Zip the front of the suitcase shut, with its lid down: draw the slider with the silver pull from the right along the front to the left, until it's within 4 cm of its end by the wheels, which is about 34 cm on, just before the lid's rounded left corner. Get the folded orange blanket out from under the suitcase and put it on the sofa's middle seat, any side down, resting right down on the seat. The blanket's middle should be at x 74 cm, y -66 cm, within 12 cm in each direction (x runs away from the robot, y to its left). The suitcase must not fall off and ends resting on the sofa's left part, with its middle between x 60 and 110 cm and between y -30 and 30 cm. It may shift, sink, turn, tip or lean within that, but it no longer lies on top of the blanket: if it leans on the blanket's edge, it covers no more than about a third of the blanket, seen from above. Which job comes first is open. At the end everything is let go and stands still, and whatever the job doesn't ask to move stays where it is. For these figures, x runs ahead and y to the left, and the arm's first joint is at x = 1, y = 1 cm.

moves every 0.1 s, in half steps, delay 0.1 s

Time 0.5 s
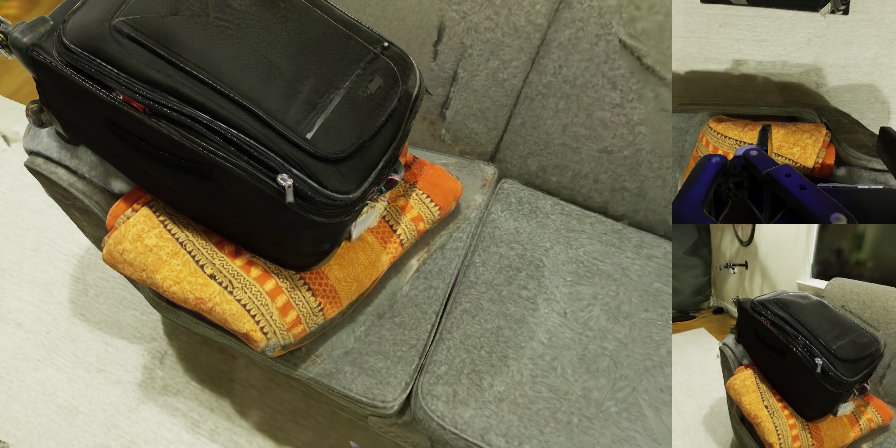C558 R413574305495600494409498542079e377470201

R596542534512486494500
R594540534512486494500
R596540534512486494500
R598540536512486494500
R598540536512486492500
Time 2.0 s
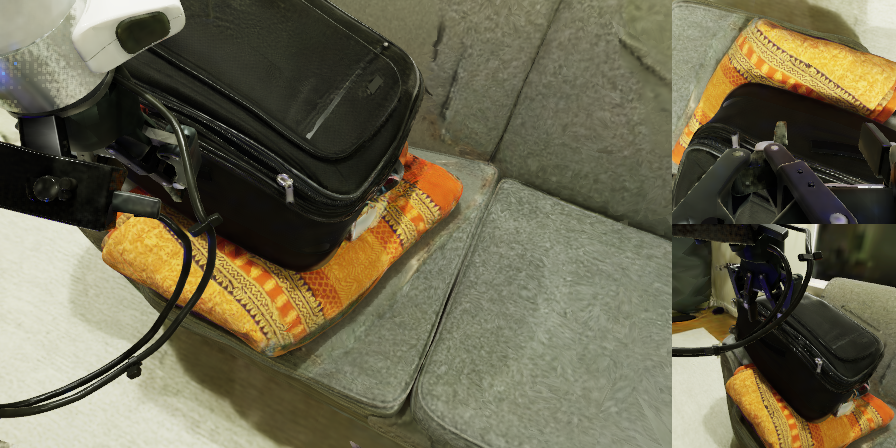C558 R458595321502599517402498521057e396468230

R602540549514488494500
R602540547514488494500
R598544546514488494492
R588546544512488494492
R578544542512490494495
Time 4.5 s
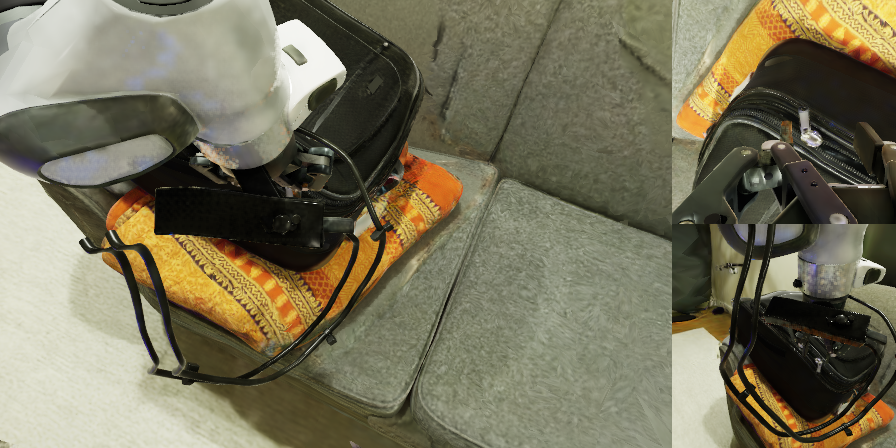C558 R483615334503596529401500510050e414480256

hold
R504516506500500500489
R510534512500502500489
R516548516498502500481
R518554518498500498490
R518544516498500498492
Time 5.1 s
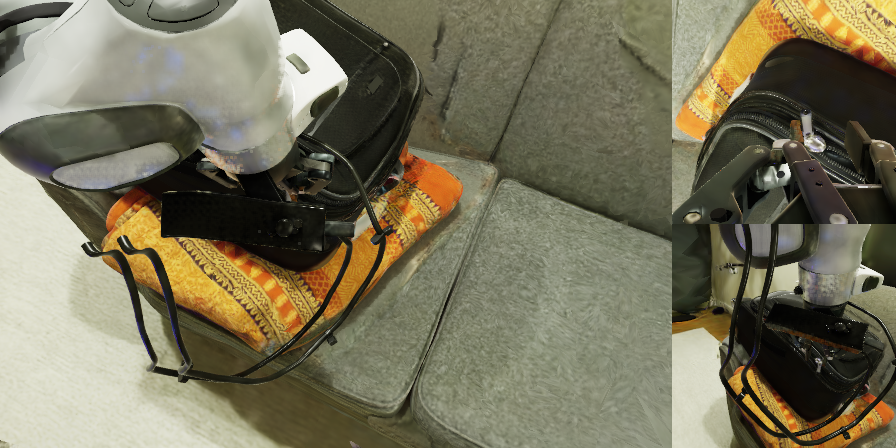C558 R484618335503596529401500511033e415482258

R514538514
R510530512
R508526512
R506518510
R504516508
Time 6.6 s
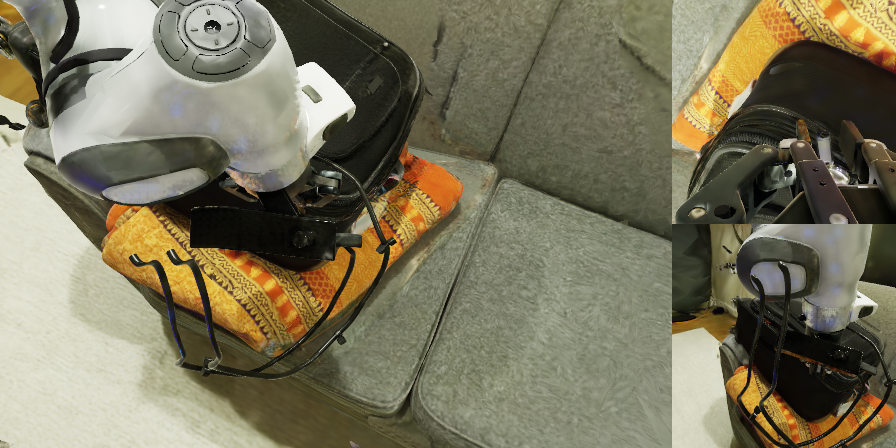C558 R486629339504596529401500511027e421489265

R500500500500500500475
R500500500500500500485
R500500500500500500488
R500500500500500500488
R500500500500500500488
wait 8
R492496504
R484490508500502500490
R472484514500504500490
R460478518500506500490
R438468528498510500490
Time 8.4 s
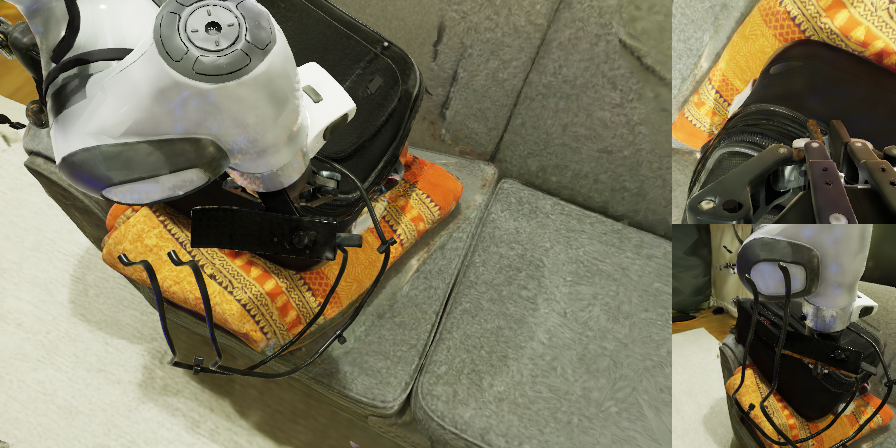C558 R486629339504596529401500511013e421489265

R420460538498512500490
R408456544498514500490
R402456546498514500490
R402458546498514500490
R404462546498512500490
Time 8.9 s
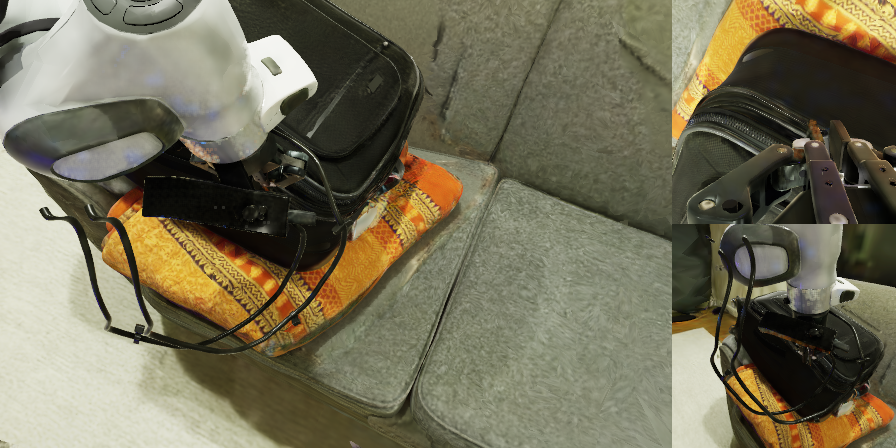C558 R476624344506596528402500518012e414486265

R406464546498512500490
R406468544498512500490
R408470544498512500490
R408472544498514500490
R410474544498514500490
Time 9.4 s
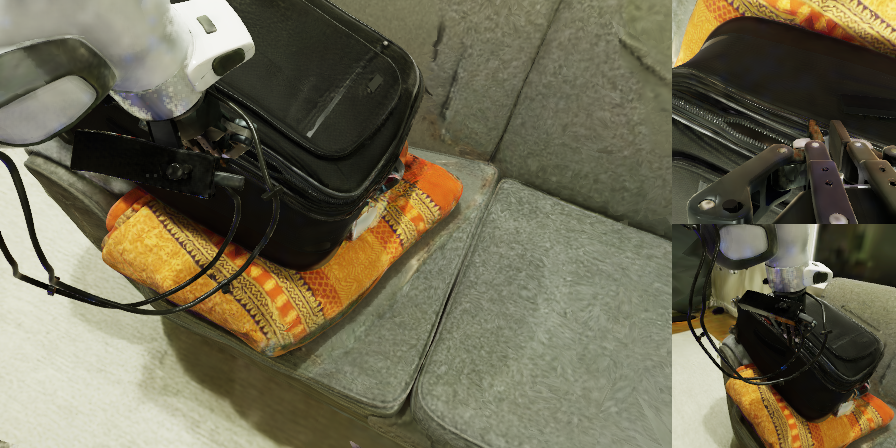C558 R463619350507596527403500525012e405482265

R410476544498514500490
R412478544498514500490
R414482544496512500490
R416484542496512500490
R418486542496514502490
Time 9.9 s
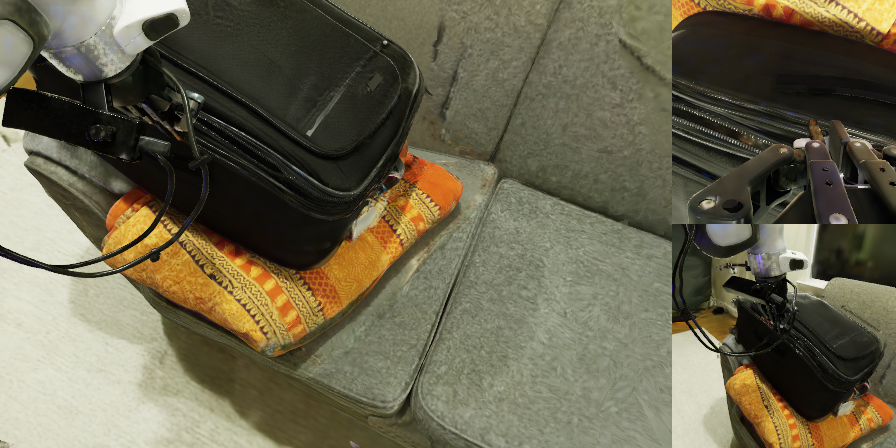C558 R449614358509596526405500532012e397481265

R418488540496514502490
R420490540494514502490
R422490540494514500490
R424492540494514500490
R426494538494514500490
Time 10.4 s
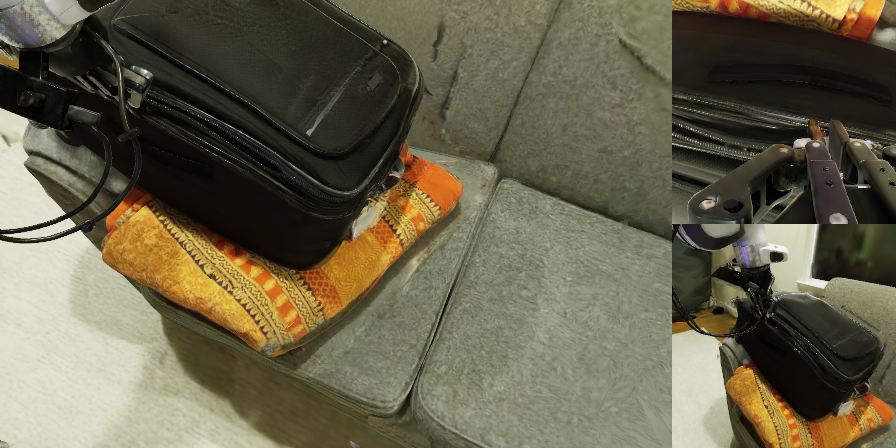C558 R435612365510596526408499539011e391480265

R428496538492514500490
R432496536492516500490
R432498536492516500490
R452500526492514500490
R456500524494514500490
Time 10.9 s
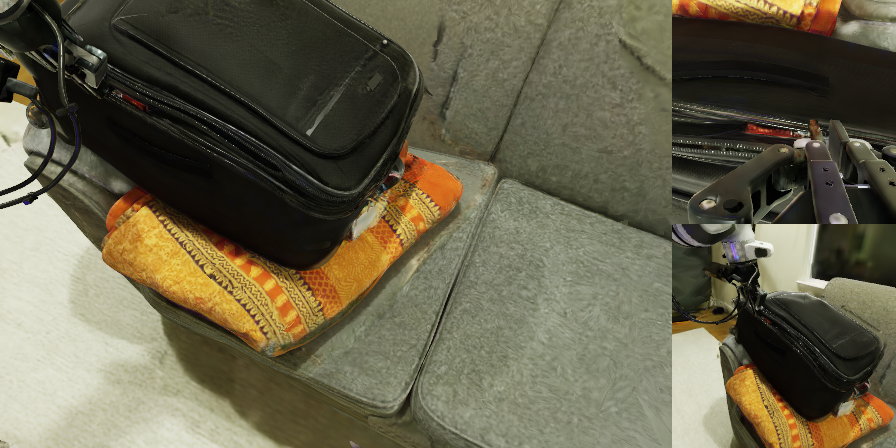C558 R423610372511596525410499544011e385481267

R462500522494514500490
R464500522494516500490
R474500516494514498490
R476502514494512498490
R480502512494512498490
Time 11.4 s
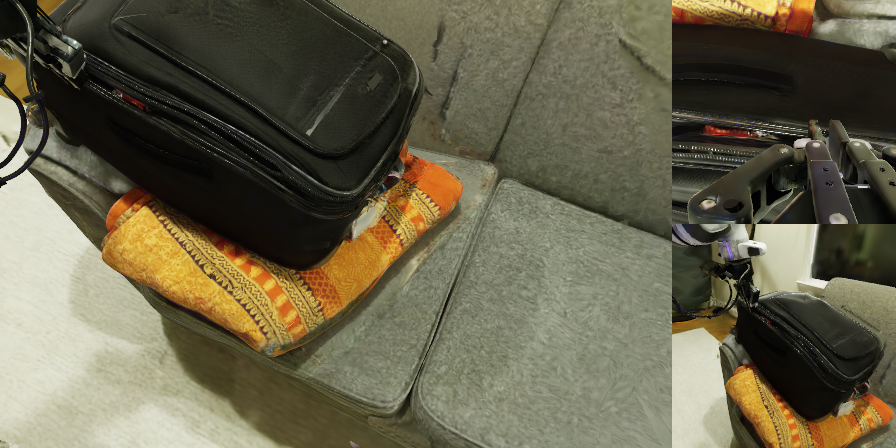C558 R416610376511596524412498547011e382483269

R482502510494512498490
R482502510494512498490
R484502510494512498490
R484500510494512498490
R486500510494512498490
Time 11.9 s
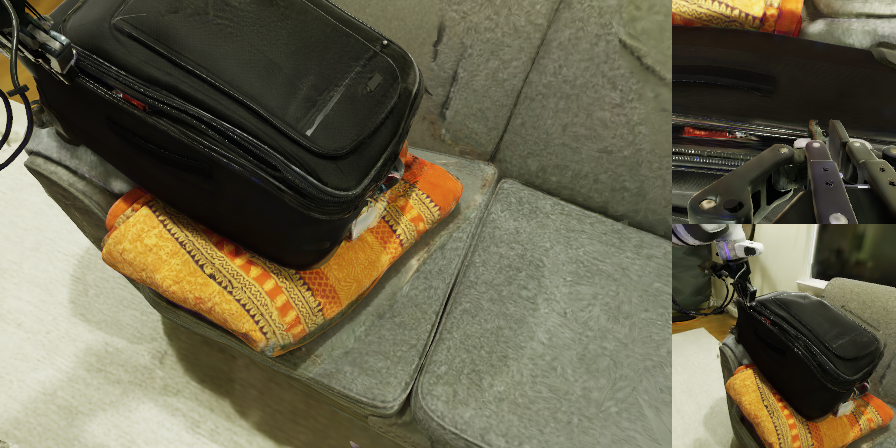C558 R412610378511597523413498549011e380484270

R490500506494512498490
R496500502494512498490
R498500500494510498490
R500500498494510498490
R500500498494508498490
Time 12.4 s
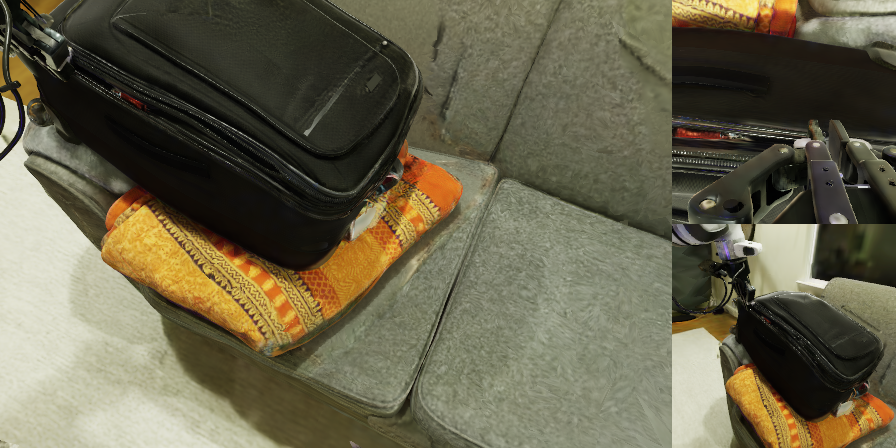C558 R410610379511597523413498550011e380484270

R500500496494508498490
R500500496496508498490
R500500494496506498490
R502500494
R502500494
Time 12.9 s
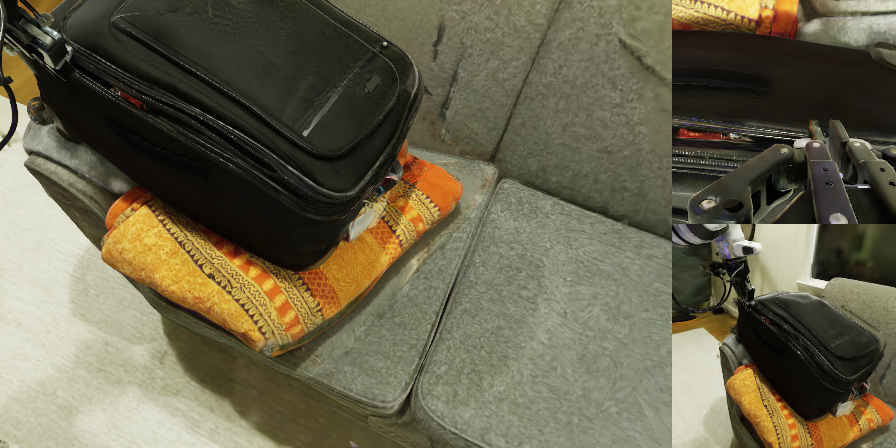C558 R410610380513597521415500552011e379485271

R502500494
R502500494
R502500494
R502500494500500500519
R502500496500500500519
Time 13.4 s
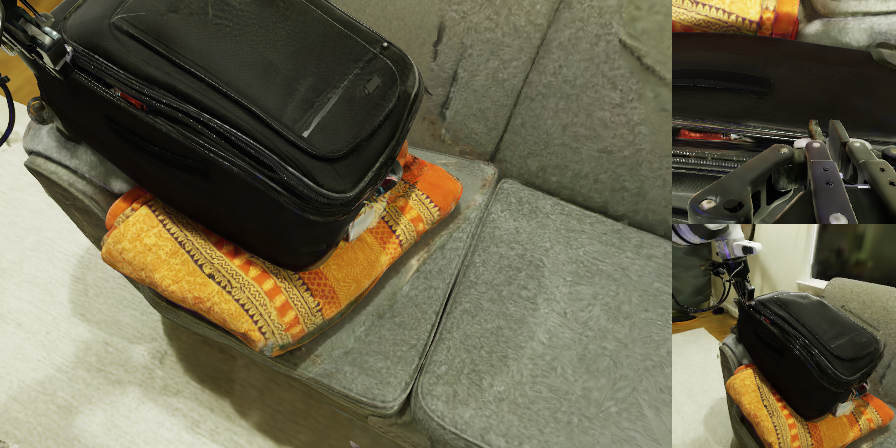C558 R410610379513597520415501553011e378485271

R500500496500500500518
R498500498502498500509
hold
hold
hold
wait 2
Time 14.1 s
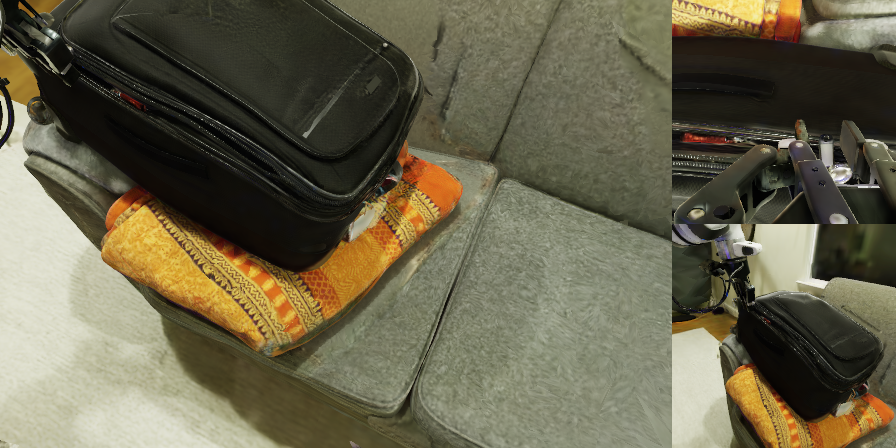C558 R411611379514597519416501554030e378485271

R498496502
R500496502
R494488474502498500514
R488478444500498500514
R488480446500498502511
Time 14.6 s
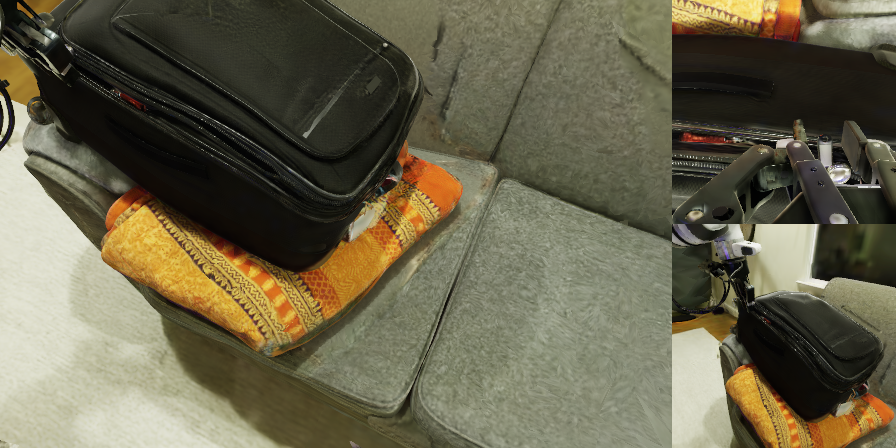C558 R410611378514597520415501553038e378484270

R492498436504500500517
R500518432510500496516
R512548434514498492533
R518570438516498492527
R520576448516498492517
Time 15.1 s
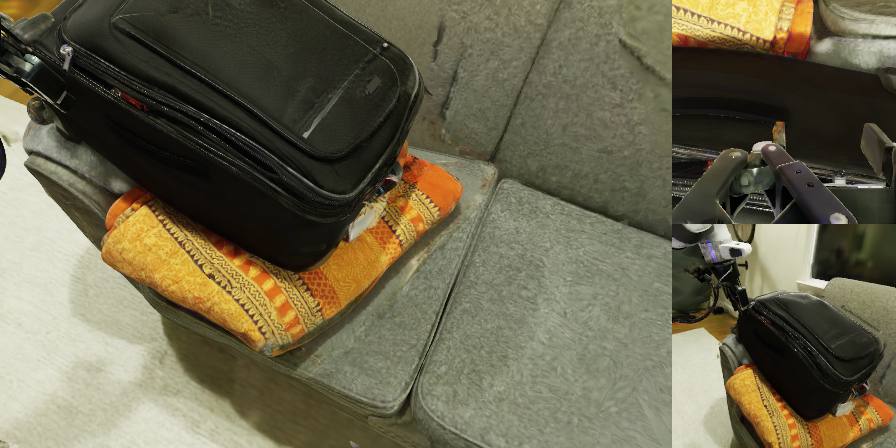C558 R410613367515595526414500550065e379480265

R530582460516498490518
R538588472516498490511
R542582482514498490509
R554584494512500490500
R562586506512500490500
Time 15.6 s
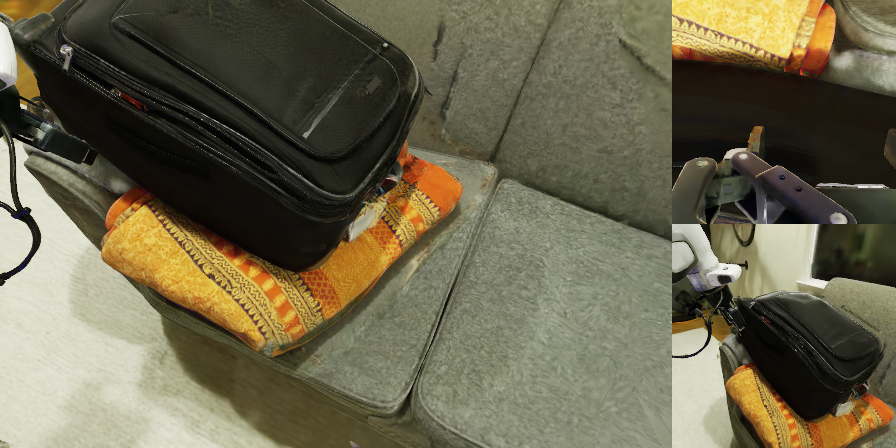C558 R413627359519591536413499548088e379485271

R556572512510500492500
R558566522510500492500
R558560536508500492500
R554548552508500494500
R550538562508500494500
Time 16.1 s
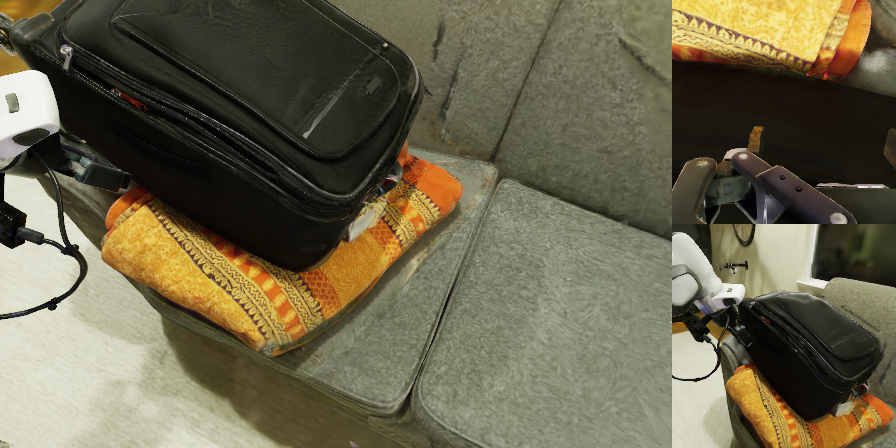C558 R421637359523588542413500548088e382493281

R552530564508500494500
R556526562506500494500
R564522554506500496500
R570520548506498496500
R576520544506498496500
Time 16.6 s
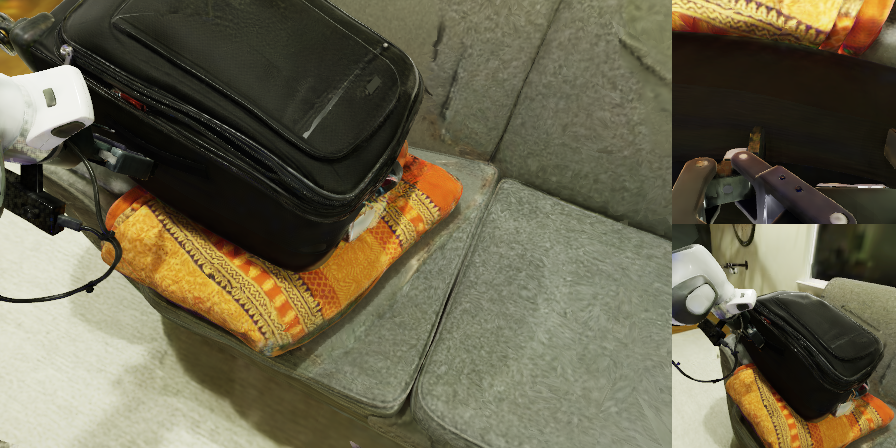C558 R428640366524586545412500548088e386499286

R586512552510498494500
R598510560510498492500
R602508569512498490500
R602506575514496490500
R602506577514498490500
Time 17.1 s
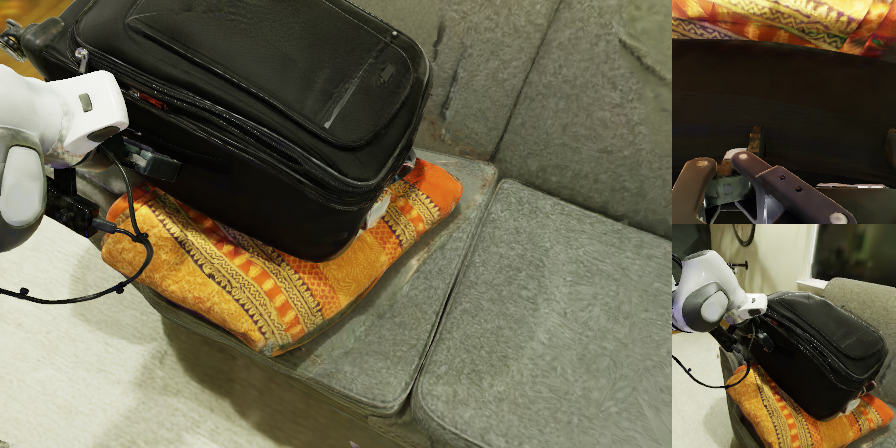C558 R436641367524585547412499547088e393502287

R606506575514498490500
R608506573514498490500
R608504571514500492500
R608504569514500492500
R610506567512500492500
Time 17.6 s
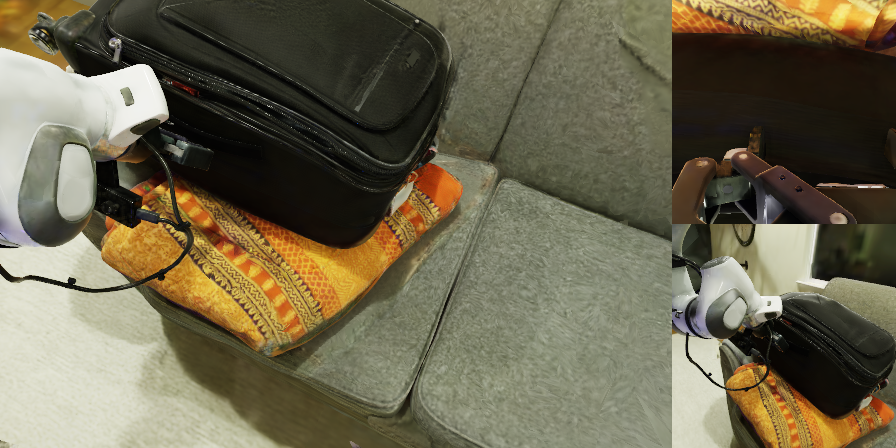C558 R446641373525582551411499546088e400506289

R610510565512500490500
R610512561512500490500
R608516559512500492500
R500500500500500500500
R500500500
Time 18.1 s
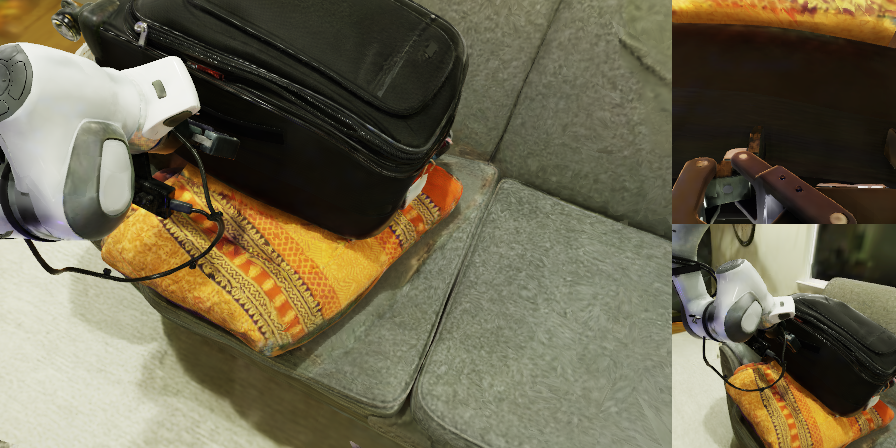C558 R454640377526580554410499544088e406508289

R496498500
hold
R504500496
R508500496
R508502496
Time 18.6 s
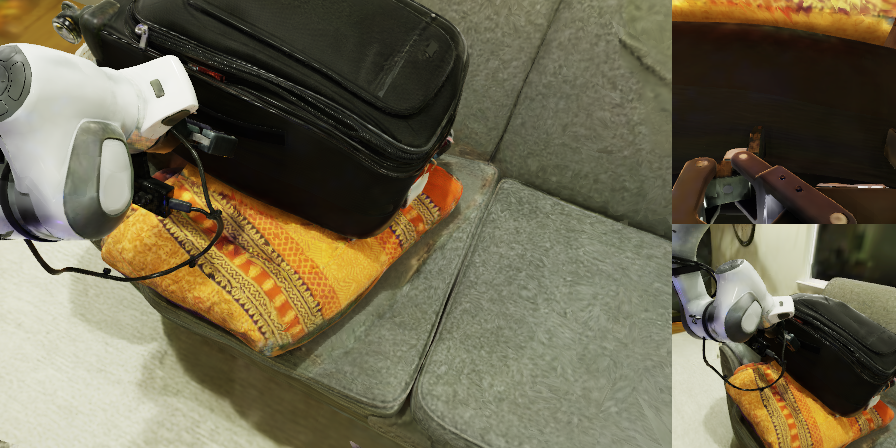C558 R453640377525580555410499543088e406508289

R508502496
R508502496
R504502496
hold
hold
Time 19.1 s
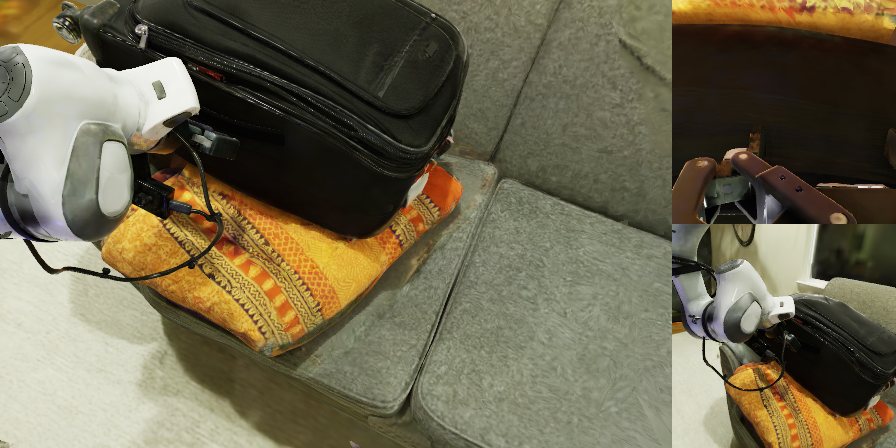C558 R454640377526580554411498545088e406508289

hold
hold
hold
hold
R512500506
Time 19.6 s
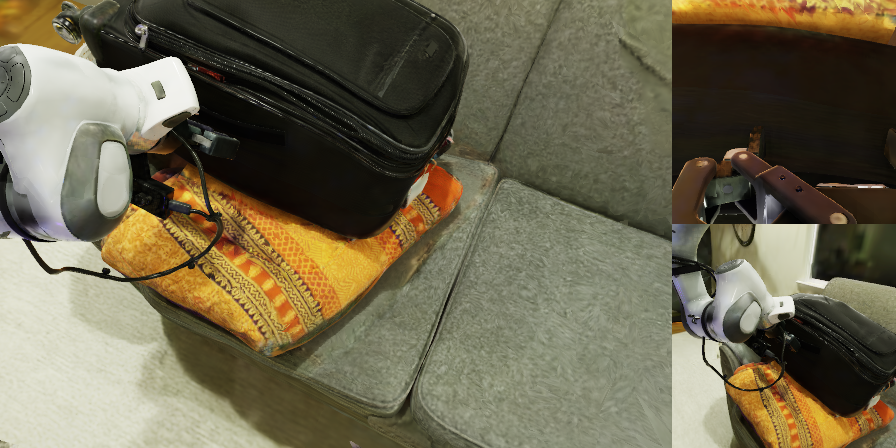C558 R454640377526580554411499545088e406508289

R524498512500500498500
R536494518
R546492524502502496500
R556490530504504496500
R564488536506504496500
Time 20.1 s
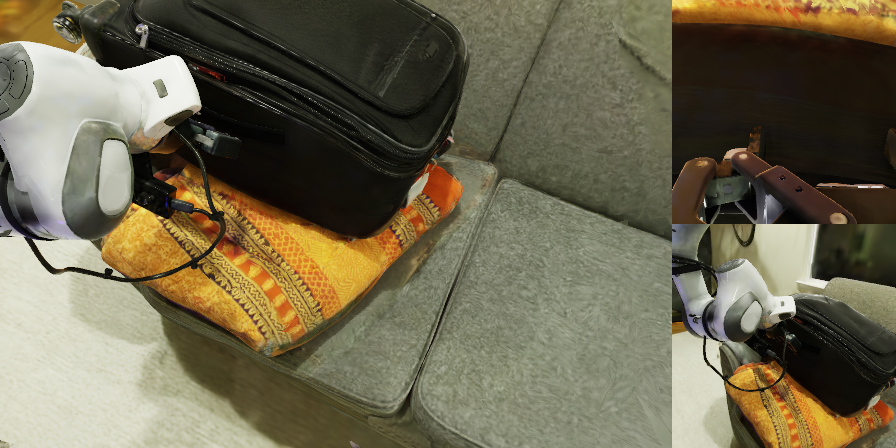C558 R455640377527580554410500545088e406508289

R574488540506504496500
R580488544508504496500
R582488548510502496500
R580488550510502496500
R578492552512500496500
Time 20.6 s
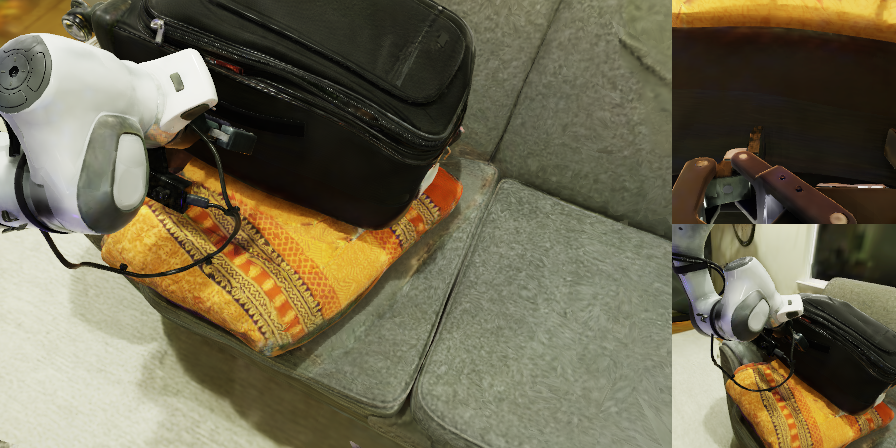C558 R461638377528580553411501546088e409508288

R576496552512500496500
R572500552510498496500
R566506550510496498500
R562510548508496498500
R558514546508496498500
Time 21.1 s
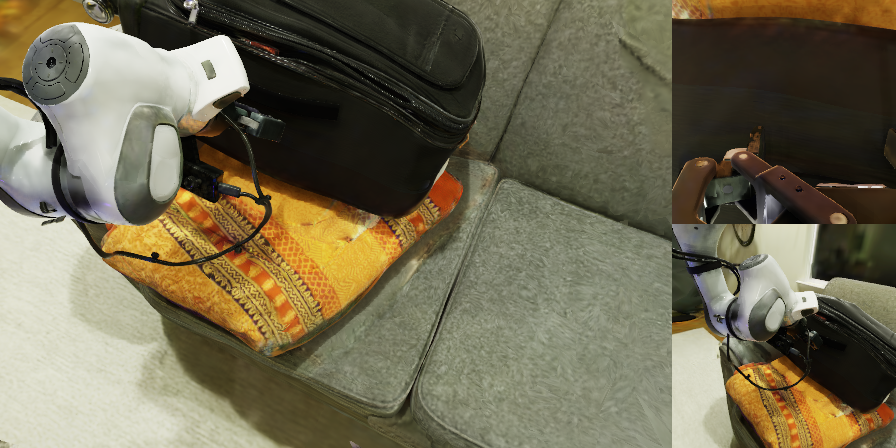C558 R472634381531577556412501547088e414509287

R540518538506496498500
R534518532504496500500
R530518528504496500500
R530514526504496500500
R526514520
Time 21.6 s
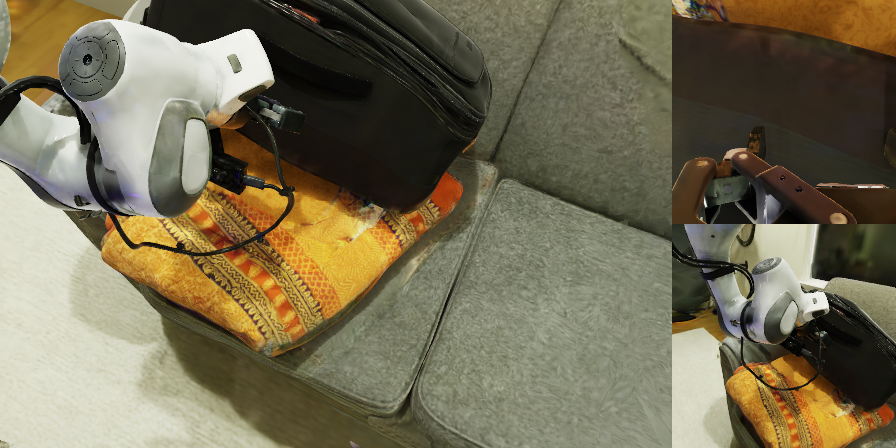C558 R478634385531575558412501547088e419512287

R526514520
R524514522504496500500
R526512524504494500500
R532512524504496498500
R534512524
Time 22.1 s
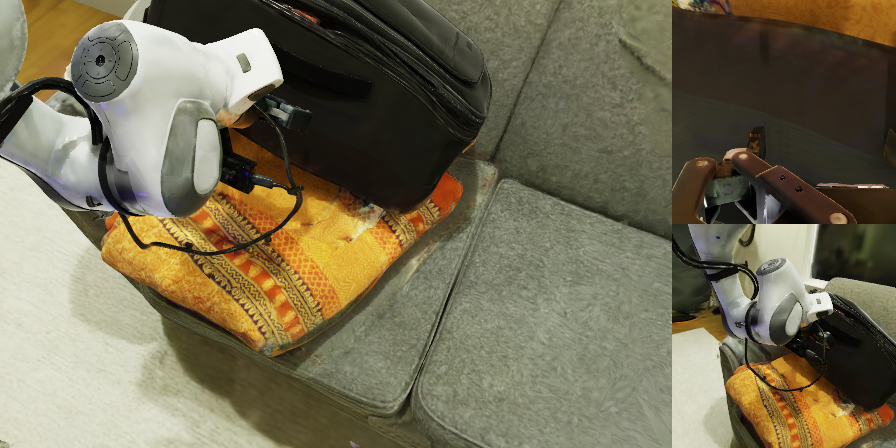C558 R480634385531575559411500546088e421513286

R532512524
R532512524
R532512524
R530512524
R530512524
R530512524e530532500
R530512524e530532500
R530512524
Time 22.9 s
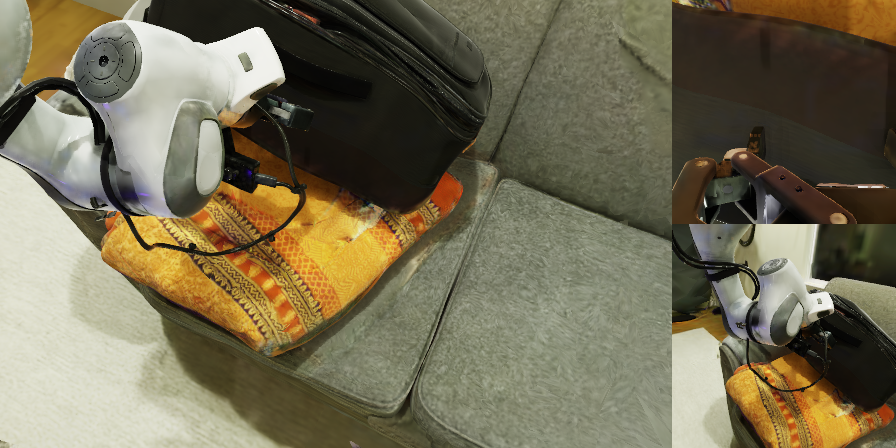C558 R480633385530575559410501544088e422513285

R530512522
R530512522
R530512522
R530512522
R530512522
R530512522
R530512522
R530512522
R530512522
R506510502504514510488
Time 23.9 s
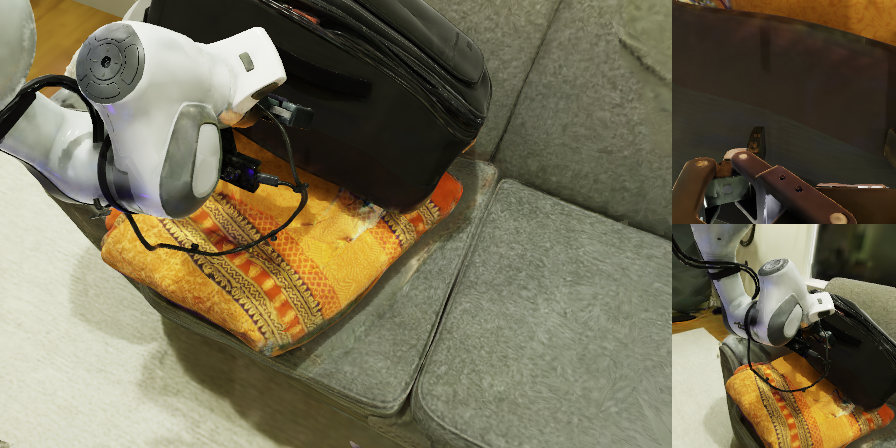C558 R480634385530575559410501544088e423513285

R484510482502526520488
R482510480500526520490
R500500500500500500500
R500500500500500500500
R502496504
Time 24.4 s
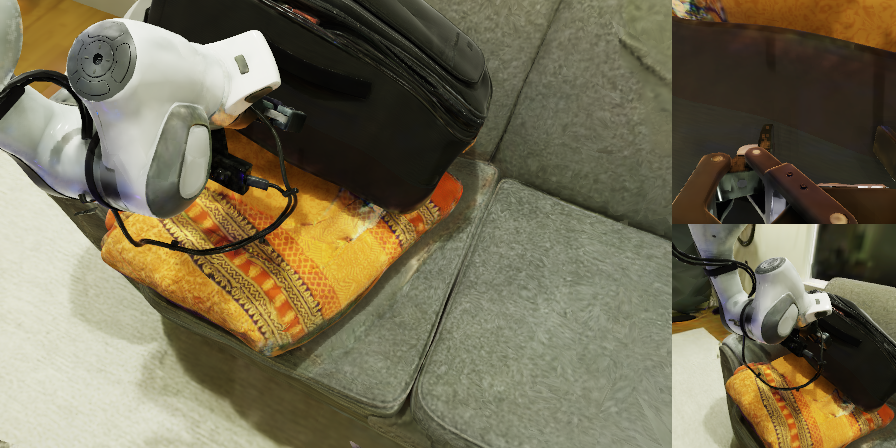C558 R478634384530576558412499547076e422512285

R506498502
R506498502
R506500500
R494496480
R482492458
R462490440500504504500
R444486428500510510500
R428486428500520520486
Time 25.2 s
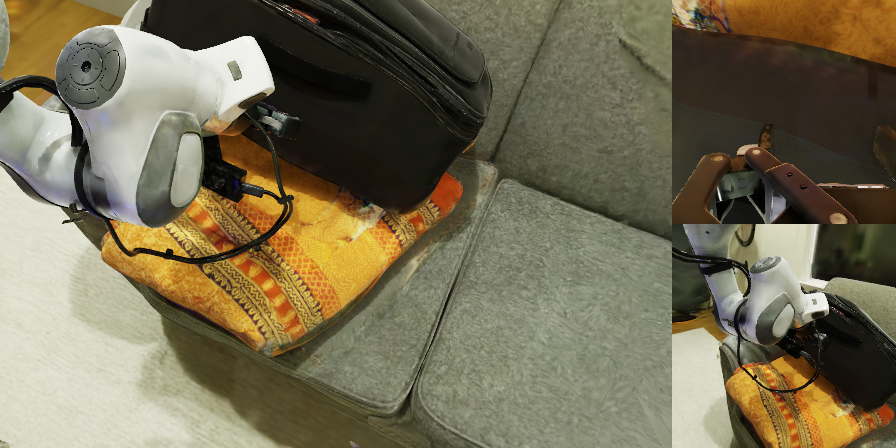C558 R476634380530577557412499547076e421509284

R418486432500530526486
R428486446500528524489
R422494454500534524491
R418502458500540522492
R430504466500536518494
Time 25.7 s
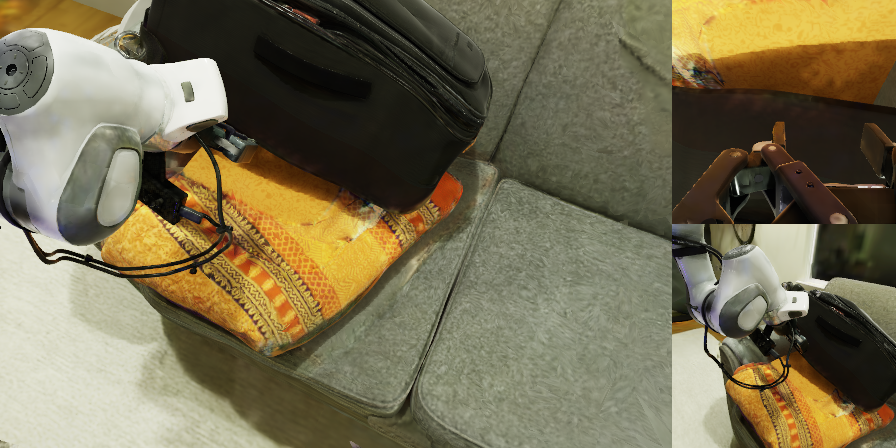C558 R463633370528581552420489559057e413501282

R424508472500538516492
R422510476500544514492
R440508480500540512493
R430510484502540512492
R426512484502544512492
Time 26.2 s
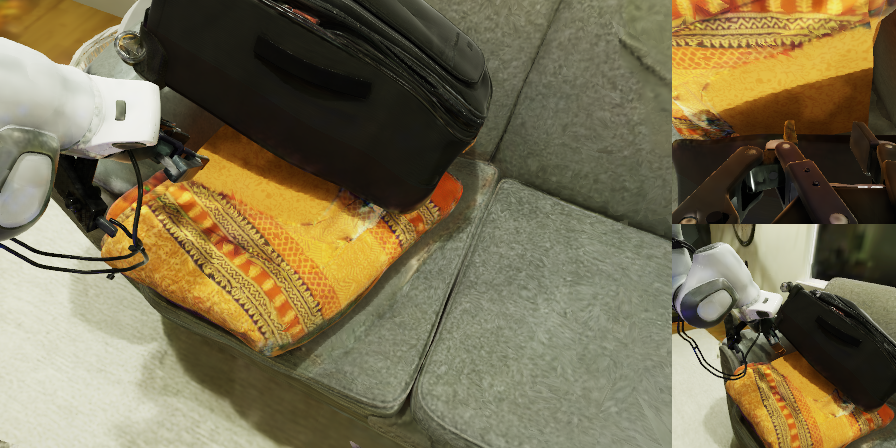C558 R448636366532584545437484576045e397499285

R444510484502538510492
R438512486502542510491
R434516488502544510491
R448516492502538508494
R440518496504540506492
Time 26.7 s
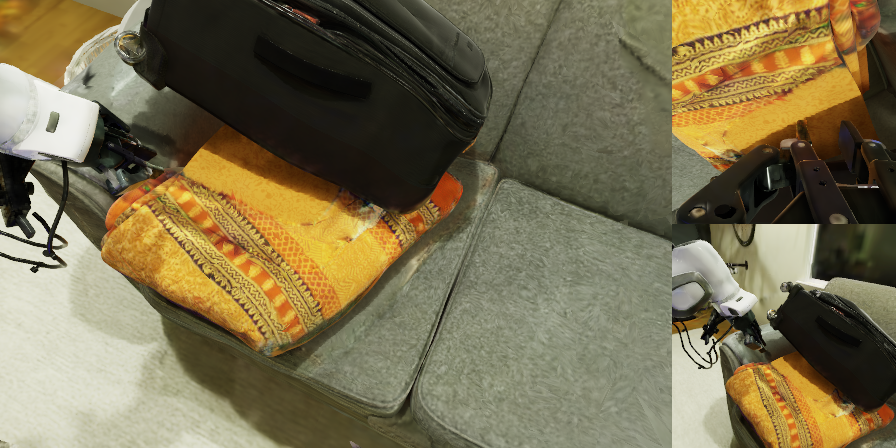C558 R434637361535587536458481589028e377499284

R438522496504544506492
R454520500504540504493
R446520506504540502491
R440522508504544502491
R456518514504538500491
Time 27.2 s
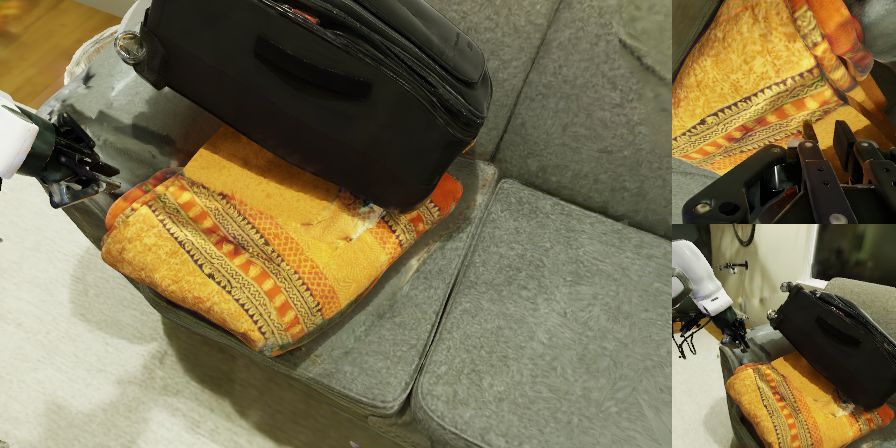C558 R419641356536590526481480596016e355503280

R450518516506540500491
R444522514506544502492
R458518516506538500494
R460532520504536500500
R460548522504536500500
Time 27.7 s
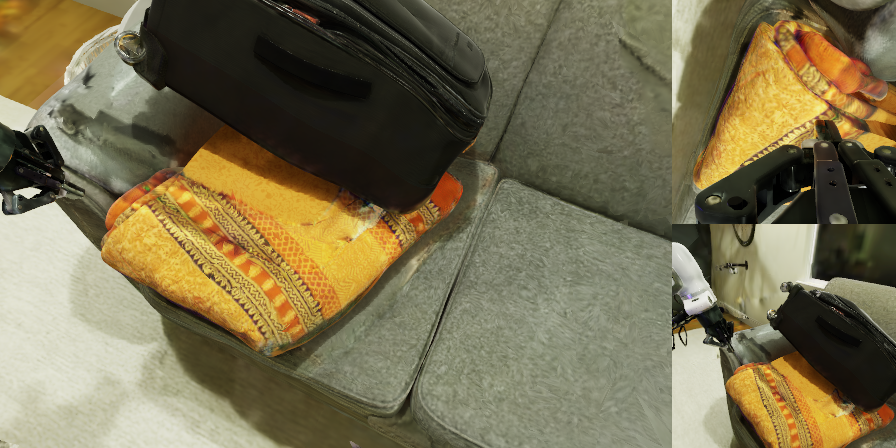C558 R405645353536592515507481598002e337511273

R474544524504530498500
R480558528504528496490
R480570530504528496498
R484568530506524498498
R472582534506524498500
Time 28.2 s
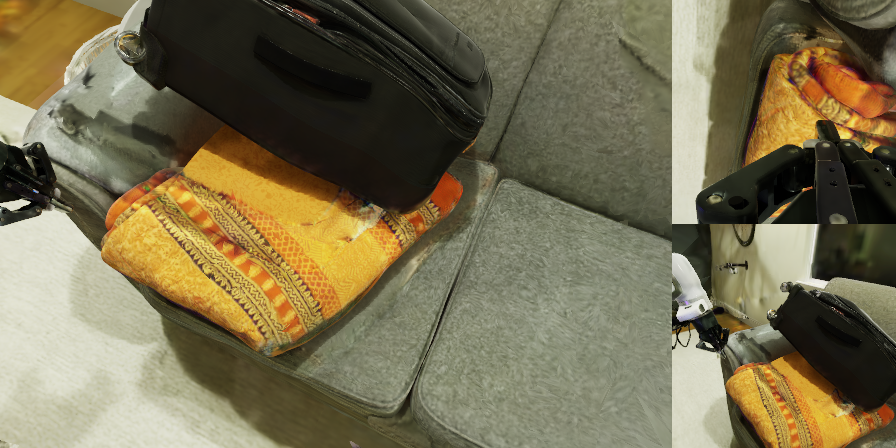C558 R400652351537593508522483596000e332517272

R500500500500500500500
R500500500500500500500
R504484506
R502482510
R502482512
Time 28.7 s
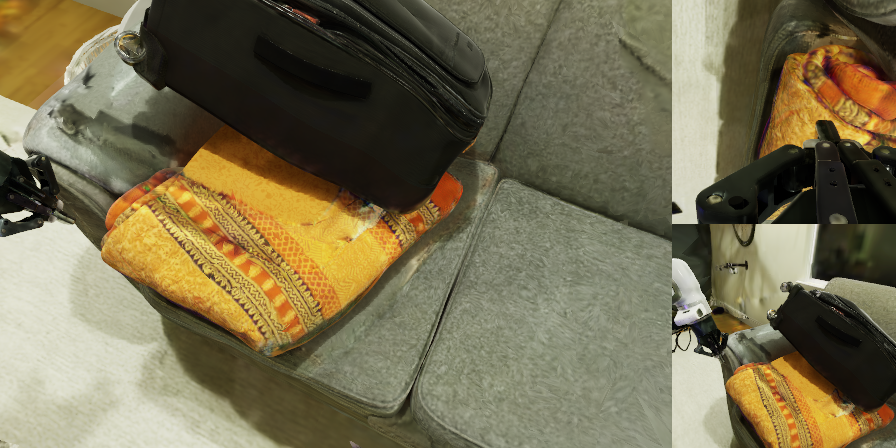C558 R400655349537593506525484596000e331519272

R502486510
R500488510
R502490510
R502490510
R500490508
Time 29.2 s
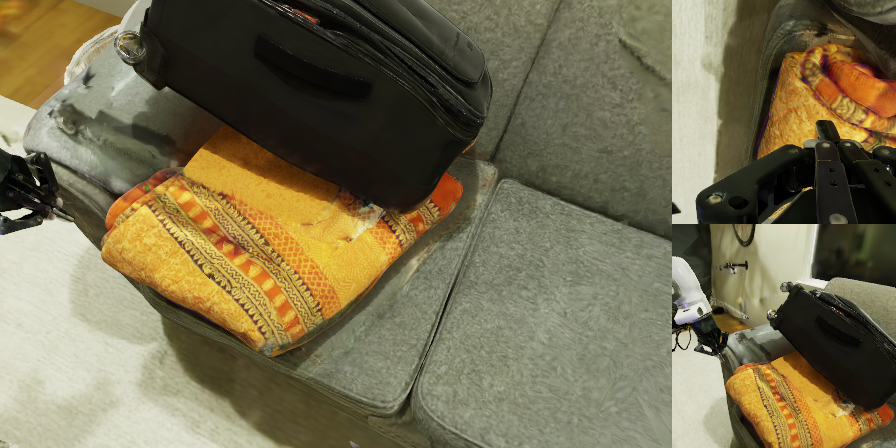C558 R400654349537593506524484596000e331519272

R500494506
R500496504
hold
hold
hold
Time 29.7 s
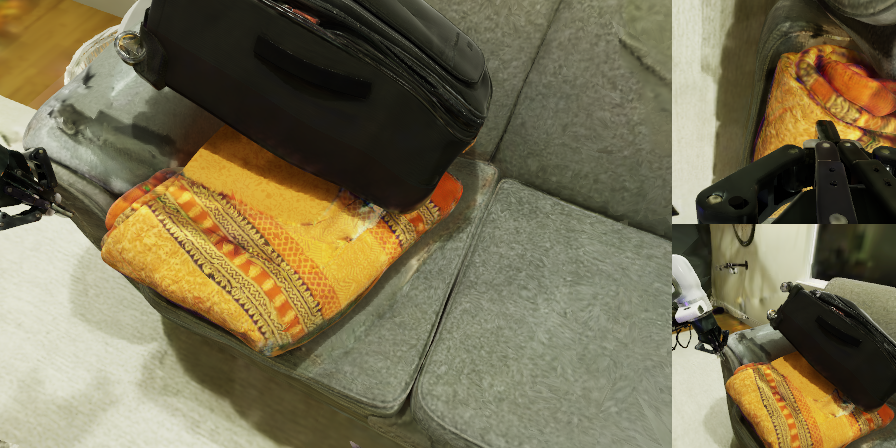C558 R400652350536593507524483596000e331518272

hold
R498520510500504500500
R492538522502508500500
R488556532504512500500
R486572542504516500500
R484582550506518500500
R476590560506518502500
R500500500500500500500
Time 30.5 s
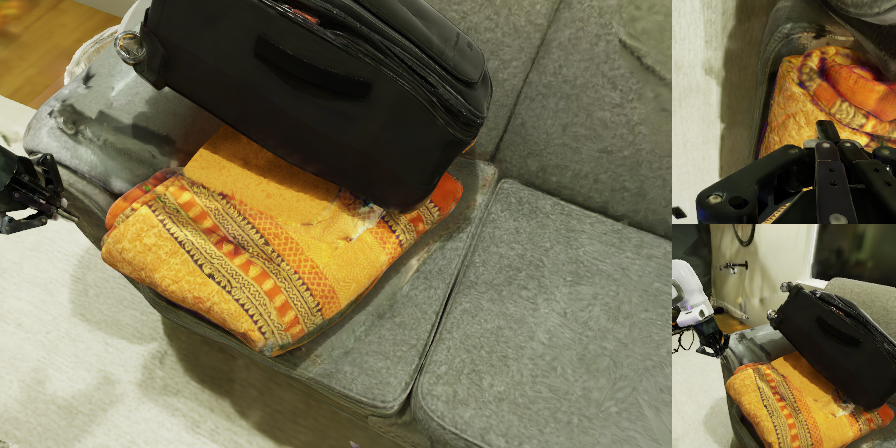C558 R400656351536593506528483594000e332520274

R500500500
R498488496
R494490498
R496490496
R498494496
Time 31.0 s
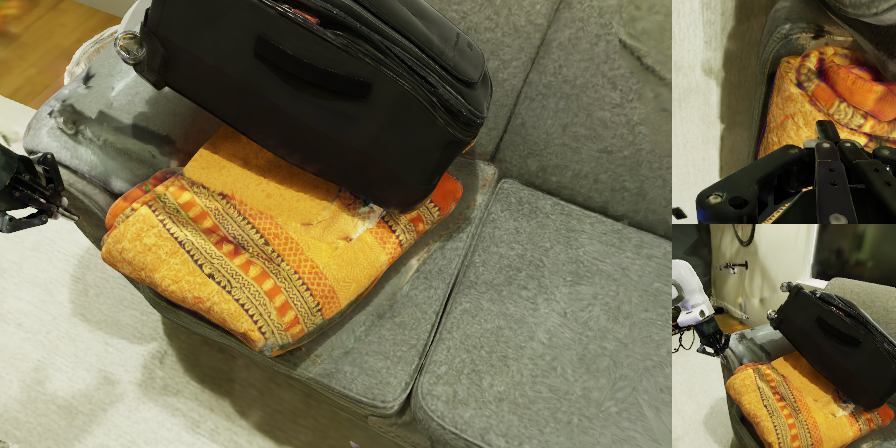C558 R401656351536593506528483595000e332520274

R500496496
R500498496
R500498496
hold
hold
hold
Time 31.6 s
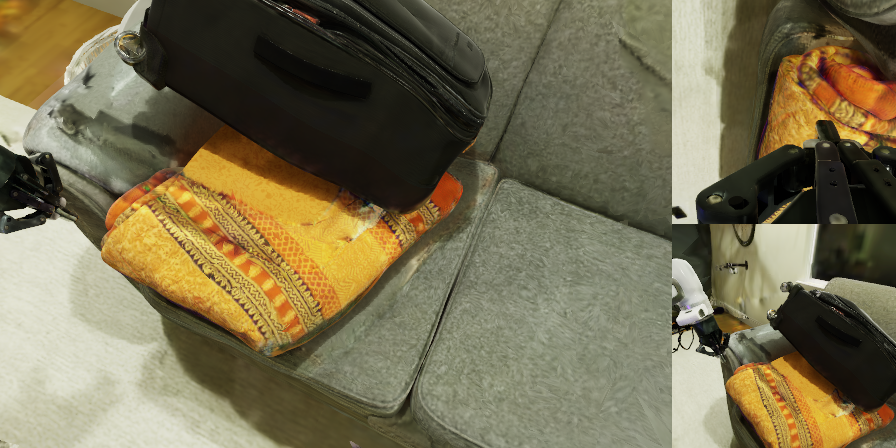C558 R400655350536593506528484595000e332519274

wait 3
R504508502502488506500
R510514506504474512500
R514520508508464520500
R518522510508460524500
R510522520510462526500
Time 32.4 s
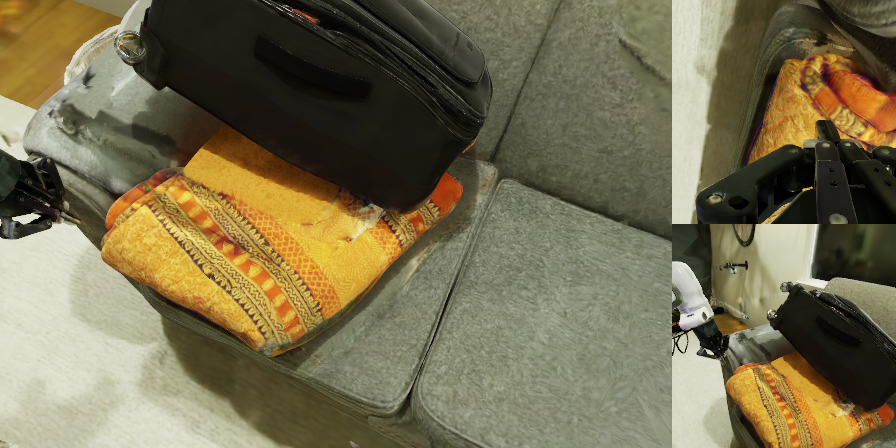C558 R401658350532594510515485598000e338516277

R498520530510464524500
R478526540510468522500
R464536548510472518500
R456548552508474514500
R454558550506476512500
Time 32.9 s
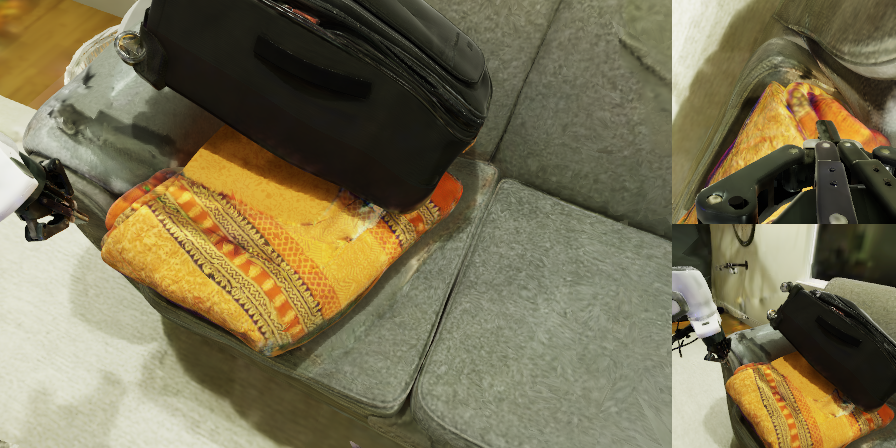C558 R400662354515597519493482598000e362510288

R470568542506484508500
R486578534504490506500
R506588524
R518594518
R522592516
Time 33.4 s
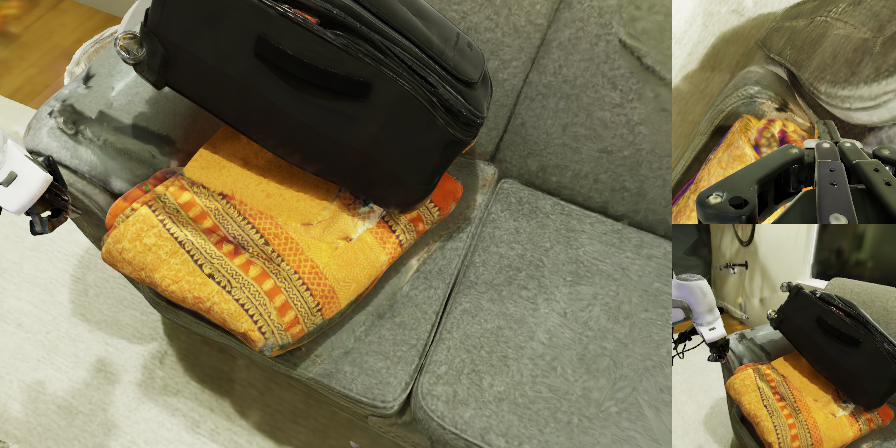C558 R393668360506597522483479596000e372514293

R520586514
R516578512
R512564510
R510558508
R510552506
